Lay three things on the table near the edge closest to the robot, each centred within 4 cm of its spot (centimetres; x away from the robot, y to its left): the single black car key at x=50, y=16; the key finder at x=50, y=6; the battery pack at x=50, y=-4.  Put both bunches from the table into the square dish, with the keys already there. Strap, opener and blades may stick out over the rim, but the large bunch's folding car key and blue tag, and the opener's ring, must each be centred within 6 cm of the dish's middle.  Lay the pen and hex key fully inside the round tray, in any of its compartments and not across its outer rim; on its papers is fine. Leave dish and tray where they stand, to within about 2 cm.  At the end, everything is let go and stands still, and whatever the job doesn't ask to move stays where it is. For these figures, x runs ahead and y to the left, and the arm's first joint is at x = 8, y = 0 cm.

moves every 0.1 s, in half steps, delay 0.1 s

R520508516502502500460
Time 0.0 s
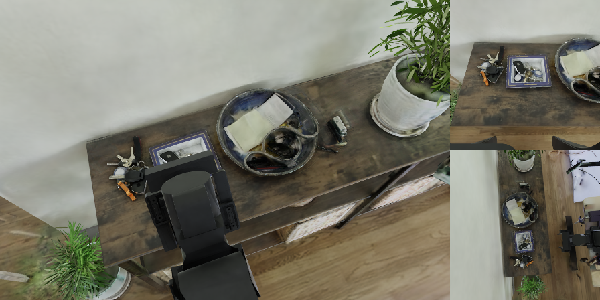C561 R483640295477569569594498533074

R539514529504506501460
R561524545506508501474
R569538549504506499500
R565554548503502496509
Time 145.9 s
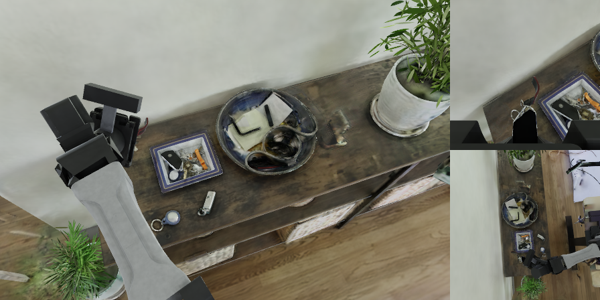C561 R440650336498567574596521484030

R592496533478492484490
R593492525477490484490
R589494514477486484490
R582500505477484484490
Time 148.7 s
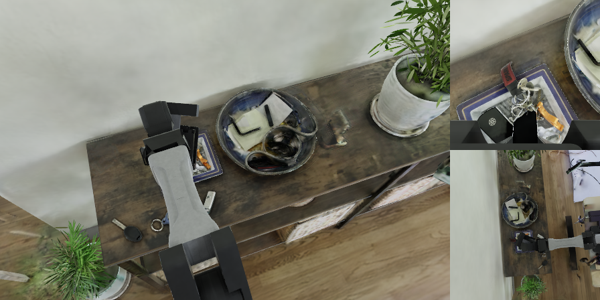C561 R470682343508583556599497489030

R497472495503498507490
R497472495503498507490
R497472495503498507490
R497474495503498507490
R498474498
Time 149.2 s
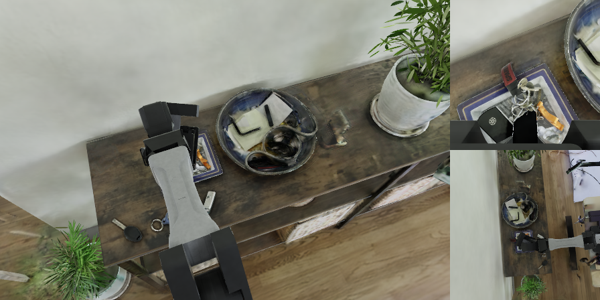C561 R470682343508583556599498489030

R500476500
R502480502
R504490503
R504498501
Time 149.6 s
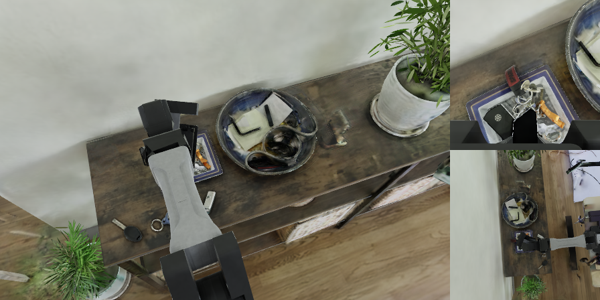C561 R469679343505582557600501490030

R504502501
hold
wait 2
R502502500500500498517
R502502500500500498517
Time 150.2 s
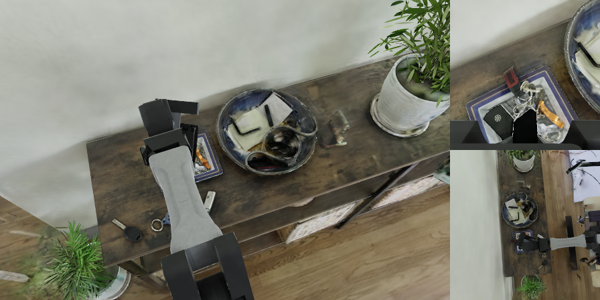C561 R469678343504582557600501490030

R502502500500500498516
hold
hold
hold
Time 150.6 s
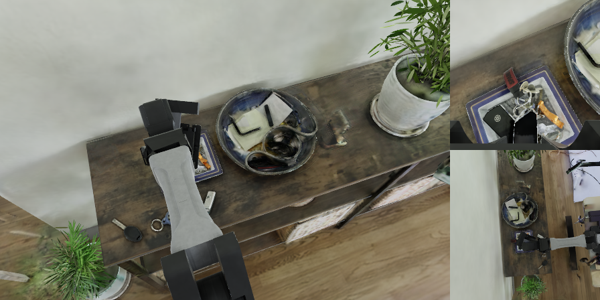C561 R469678343505582557600501490046

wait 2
R500472500506500501500
R500444502512500502500
R503406492517498505500
R507380481519494505500
R520384447510482502528
R529402418498472498528
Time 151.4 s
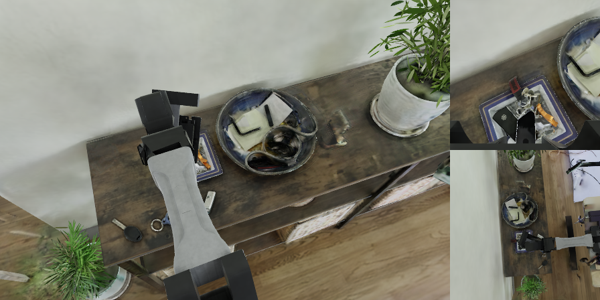C561 R470664342502576565600504492052

R532444400483464493516
R528478397473464491500
R518506410469466490500
R513520417469470492500
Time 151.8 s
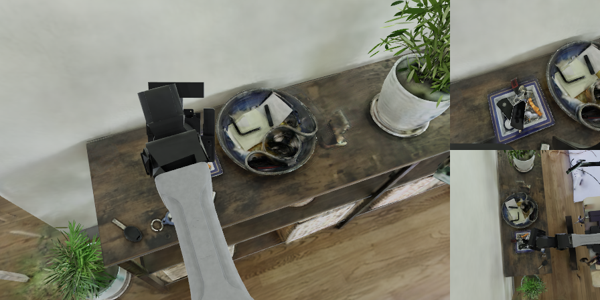C561 R476647332496574567600502504074

R509520426471472493500
R508512432474476495500
R504508446480482498500
R503502448482484499500
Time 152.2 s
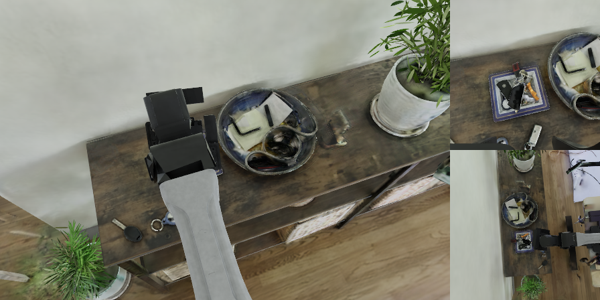C561 R478647325492579561599499515074

R505498448482484499500
R505500448482484499500
R504500454484486501500
R500502464486488501500
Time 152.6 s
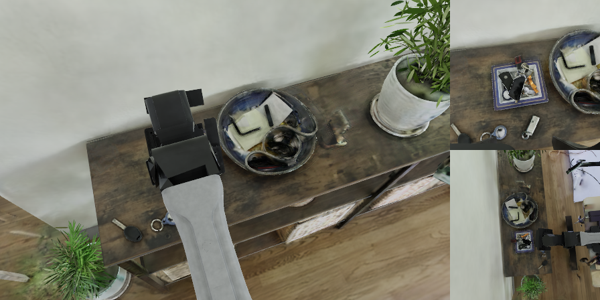C561 R479645320490581558598498520074

R497506471487492502500
R496510477489494502500
R495510481489494504500
R493508482489496504500
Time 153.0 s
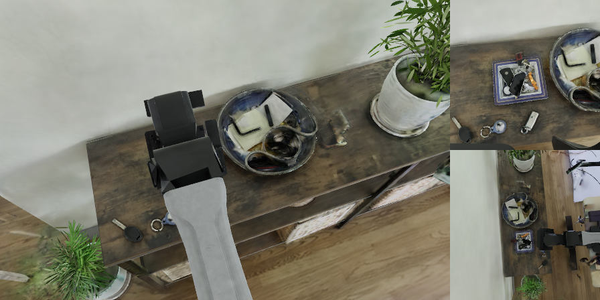C561 R480644318489582556597497522074

R493510482489496504500
R495508485491496503500
R495504491
R496502497
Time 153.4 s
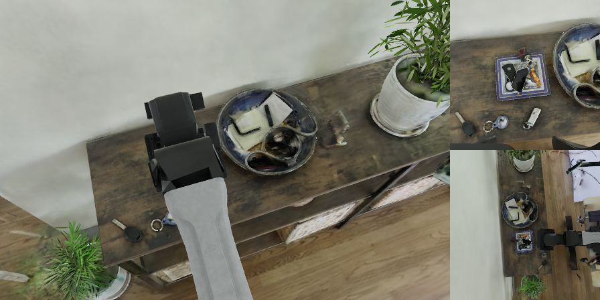C561 R479645316487584553597499524074

hold
hold
R499500504
R499500506
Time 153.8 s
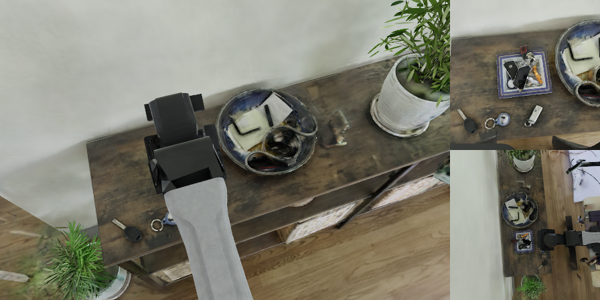C561 R479645315486584552597500525074

R499500506
R499498506
R501498504
R499498504
R499500504
R499500504
R501502504
R502502502
R502504502
R500504502
R500502502
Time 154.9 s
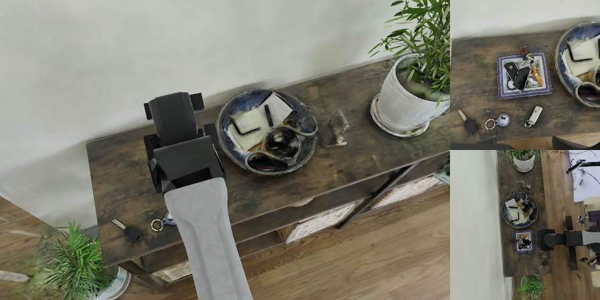C561 R479644316486584552597500525074

R502504502
hold
hold
hold
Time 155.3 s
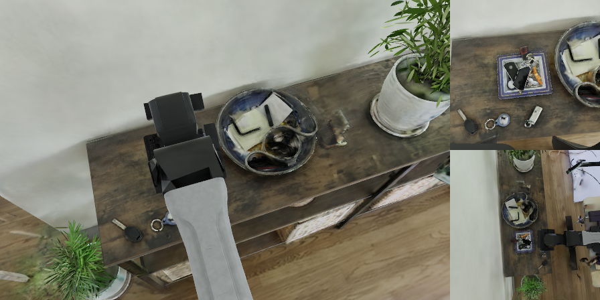C561 R479644316486584552597500525074

hold
hold
hold
hold
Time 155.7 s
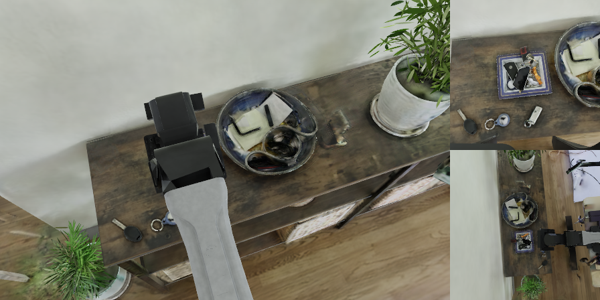C561 R479644316486584552597500525074

done
